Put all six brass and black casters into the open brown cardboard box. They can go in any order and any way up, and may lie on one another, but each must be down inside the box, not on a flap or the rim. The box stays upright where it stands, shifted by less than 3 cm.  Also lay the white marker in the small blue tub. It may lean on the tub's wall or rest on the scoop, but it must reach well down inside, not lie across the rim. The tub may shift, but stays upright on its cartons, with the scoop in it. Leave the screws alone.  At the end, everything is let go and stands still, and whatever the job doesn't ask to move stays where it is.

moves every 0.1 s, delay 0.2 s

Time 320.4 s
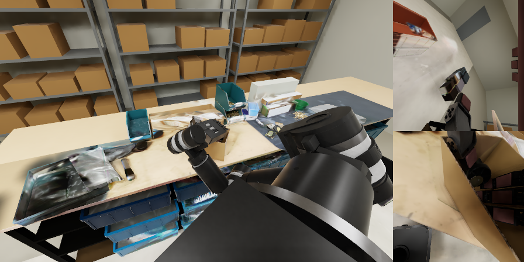C538 R506642416470529591576565504053e534643333 L350647216435534568576532556122e413654132 E456538

hold
hold
hold
hold
R500481500
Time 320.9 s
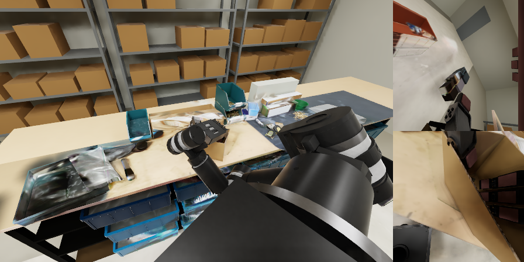C538 R506642416470529591576565504061e533642334 L350647216435534568576532556122e413654132 E456538

R500463500
R499457501
R499456501
R499457501
R499457500
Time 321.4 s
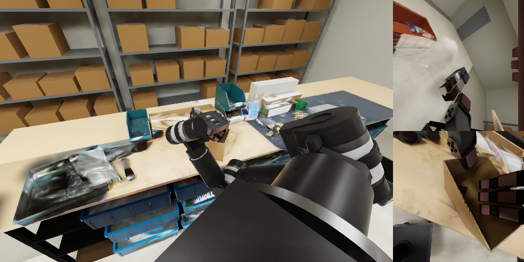C538 R507625416470530591576565504061e526635338 L350647216435534568576532556122e413654132 E456538

R499455500500502500516
R499454501499504498516
R498473501
R498493501
hold
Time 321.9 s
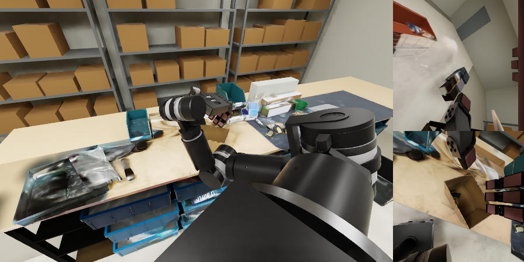C538 R506604416474531591577563500076e516624344 L350647216435534568576532556122e413654132 E456538

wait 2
R505501503499502500500e500499501
R519503514499506499500e502499505
R538506527498511497500e506499510
R556511536496515495500e508499514
R571515540495518493500e511498517
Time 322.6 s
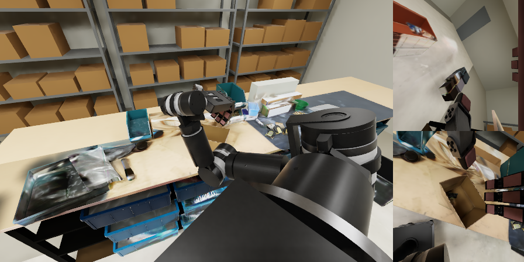C538 R515605422483533593578562492076e516622348 L350647216435534568576532556122e413654132 E456538

R583520540494520491500e514498520
R591524537492520490500e516497523
R597529532490518489500e519497525
R598532527488516490500e521497525
R594535520487514491500e522495525
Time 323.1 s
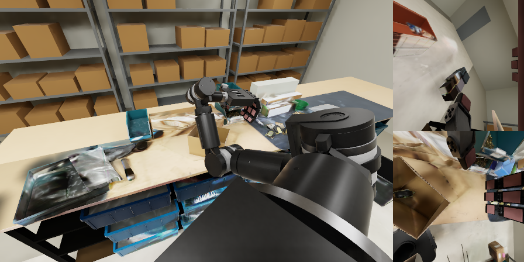C538 R561616444523544587579544457076e524621358 L350647216435534568576532556122e413654132 E456538

R586536514488510492500e522497522
R577537509488507494500e522497520
R565535505488506496500e521497518
R550530502491504498500e518497515
R536523501493501499500e513498509
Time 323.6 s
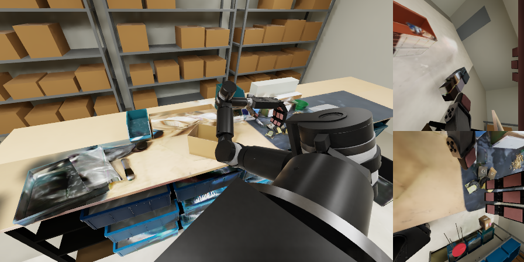C538 R605635452544557569574521436076e534619369 L350647216435534568576532556122e413654132 E456538

R520514500496501499500e507499505
R507505500e503499502
hold
hold
hold
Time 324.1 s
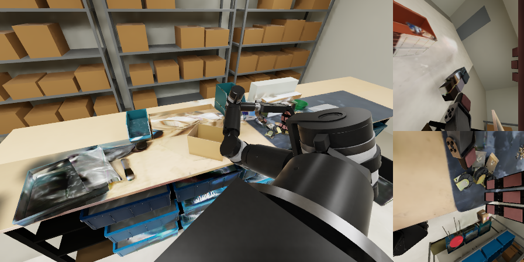C538 R616642452546561565573515433076e539618374 L350647216435534568576532556122e413654132 E456538

hold
R500505497492501499500
R501510494485502498500
R502510495484502497500
R501510495484503497500
R501510496486502498500
R502510497488501498500
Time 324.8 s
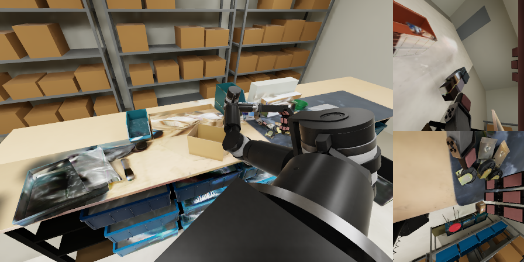C538 R616647449551572546570495429076e543614379 L350647216435534568576532556122e413654132 E456538

R501512498494501499500
R501512500
R501512500
R501512500e510504502
R500512500e511504502
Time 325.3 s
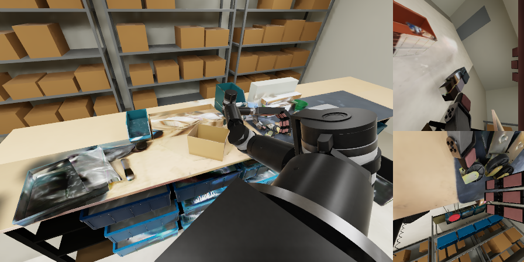C538 R616653448553576538570487429076e549611384 L350647216435534568576532556122e413654132 E456538

R501511500
R501506500500500499486
R501501500500500499486
R500500500
hold
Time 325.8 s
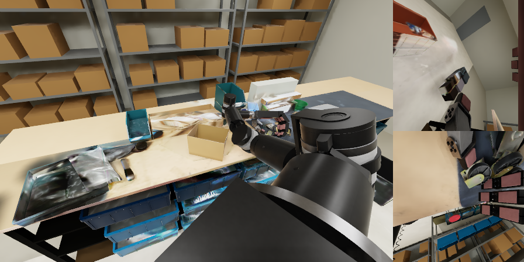C538 R616658448553576538569486429063e553612385 L350647216435534568576532556122e413654132 E456538

hold
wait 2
R500499500500500500486
R500499500500500500486
hold
hold
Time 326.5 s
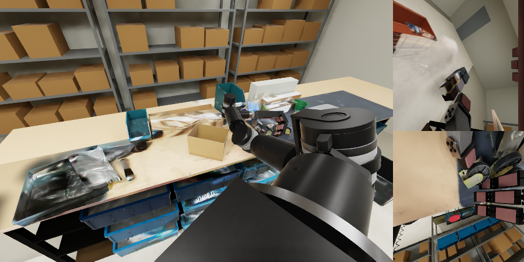C538 R616657448553576538569486429048e553612385 L350647216435534568576532556122e413654132 E456538

hold
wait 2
R500500500500500500486
R500500500500500500486
hold
hold
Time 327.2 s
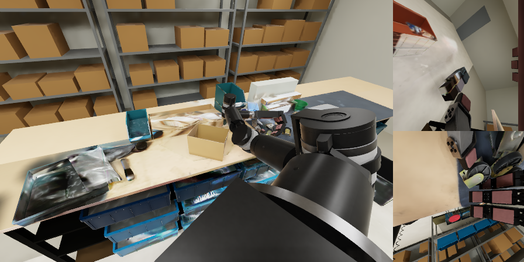C538 R616657448553576538569486429034e552612385 L350647216435534568576532556122e413654132 E456538

hold
R500486500
R500471500
R491468494503497502500
R483469488505494504500
R471472481507490506500
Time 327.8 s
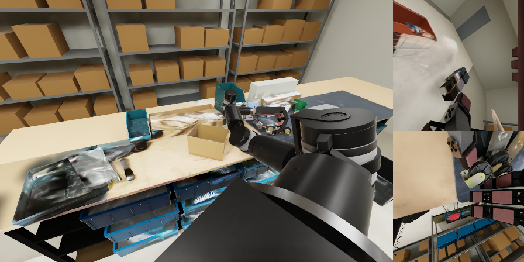C538 R615647447552576540571488431034e545614379 L350647216435534568576532556122e413654132 E456538

R463473475509488507500
R461475473510487507500e462516447
R462473473511487508500e467512449
R479485486506493504500
R494498497
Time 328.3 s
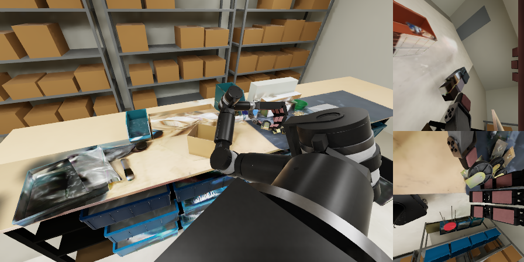C538 R597631435531573561585508448034e526622358 L350647216435534568576532556122e413654132 E456538

hold
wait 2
R497498501e500500500
R489493503503499501500e499500499
R477487505506498503500e499501498
R466482505507497504500e498501498
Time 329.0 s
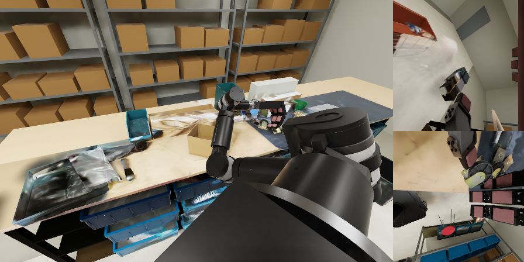C538 R594629434529571564586510450034e523623352 L350647216435534568576532556122e413654132 E456538

R456477505509495504500e498501498
R447476504510494505500e498502497
R441476501510493506500e499502498
R436478497510491506500e499503498
R433481492509490505500e500504498
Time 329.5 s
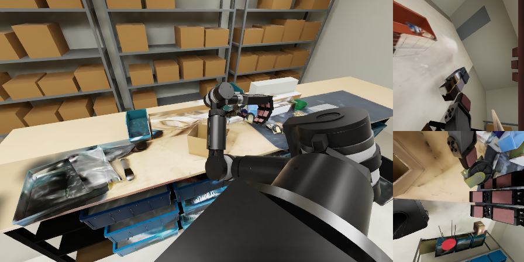C538 R567618436515562577588527461034e522624351 L350647216435534568576532556122e413654132 E456538

R432485486507490505500e500503500
R435489483506489504500e501503500
R438494479505489503500e502504500
R446499476504490502500e502504501
R453503476503490500500e502504501
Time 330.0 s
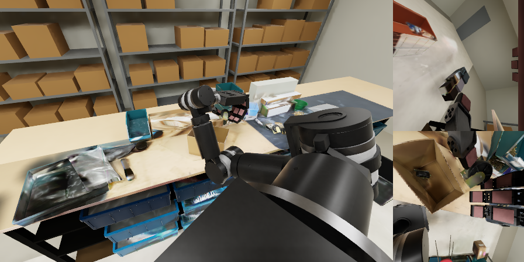C538 R531612427493552585590539483034e522626351 L350647216435534568576532556122e413654132 E456538

R462506478502492499500e502503501
R471507481501494500500e502502502
R480506486500495500500e501501502
R489503492e501501501
R497500497e500500500
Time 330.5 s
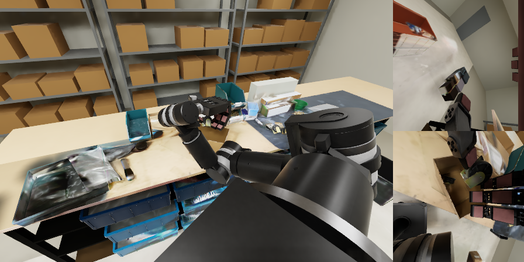C538 R512616416481550585592540497034e523627352 L350647216435534568576532556122e413654132 E456538

hold
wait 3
R499506501500501499500
R497512501
R497513501500502500500
R498513501
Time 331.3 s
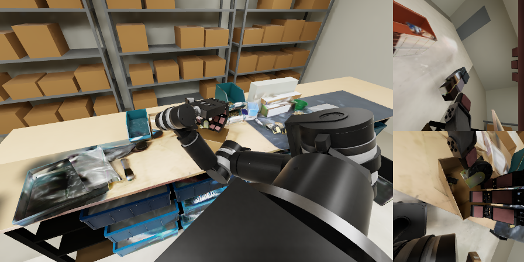C538 R510618416482550585592539497034e523628351 L350647216435534568576532556122e413654132 E456538

R499513500e500505490
R500513500e500506488
R500515499
R500514499
R500508500
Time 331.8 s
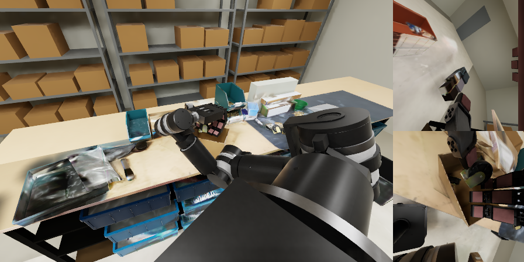C538 R509625416483549585592540495034e524631348 L350647216435534568576532556122e413654132 E456538

R501508500
R500512500
R500514500
R501514500
R501508500
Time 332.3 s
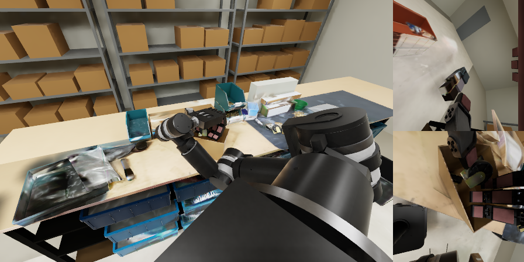C538 R509631416483550585592540495034e527634346 L350647216435534568576532556122e413654132 E456538

R500507500
R500510500e500503493
R501511499e501503493
R500511499
R500506500500501499528
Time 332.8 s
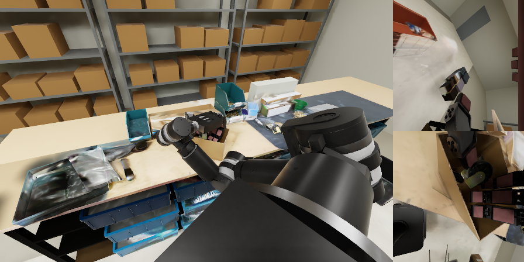C538 R509637416483550585592540495034e528636344 L350647216435534568576532556122e413654132 E456538

R500501500500501499528
R500500500500500500507
hold
hold
hold
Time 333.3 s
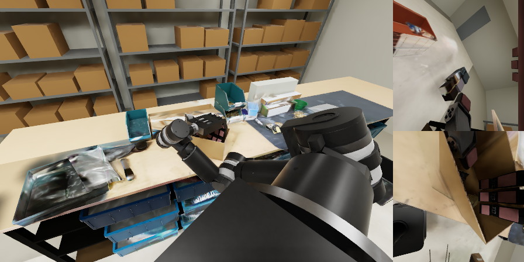C538 R509638416484550585592539495060e528636343 L350647216435534568576532556122e413654132 E456538

hold
R500478500
R500456500
R503450502
R508451502501499500500
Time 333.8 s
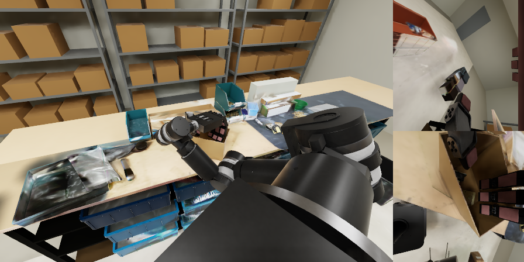C538 R510629416484550585592538495060e527634345 L350647216435534568576532556122e413654132 E456538

R524460504500495498500
R540468505499492497500
R545472505499493497506
R545472506500493497506e511503508
R545472506500493497500e509500508
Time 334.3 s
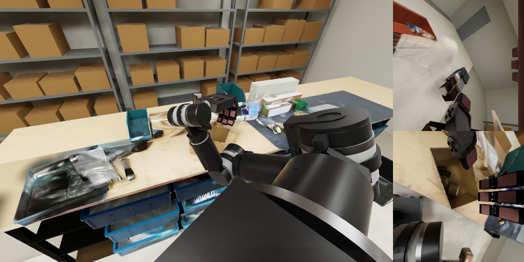C538 R525608417478553582594533503065e526630352 L350647216435534568576532556122e413654132 E456538

R545473505499493498500
R525485504500496499500
R506496502
hold
hold
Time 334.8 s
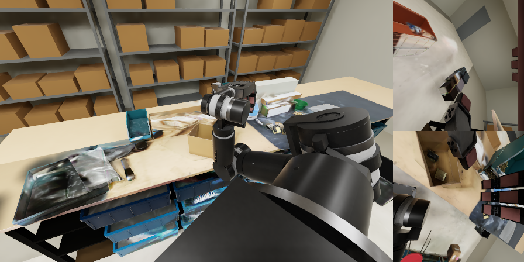C538 R542598420473555579595529512066e531630357 L350647216435534568576532556122e413654132 E456538

hold
R503503502e503501501
R510512510499500499500e514508502
R519524519498501497500e529516503
R530535525498501496500e544523503
R541542530498501495500e559526502
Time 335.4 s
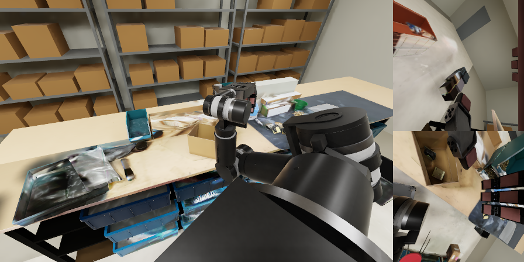C538 R546603424474556579595528512066e540634357 L350647216435534568576532556122e413654132 E456538

R552547532497501495500e572525500
R561547530497500495500e582521497
R570545528498499495500e593514493
R573537524499498496500e597504489
R573527520500498496500e596492488
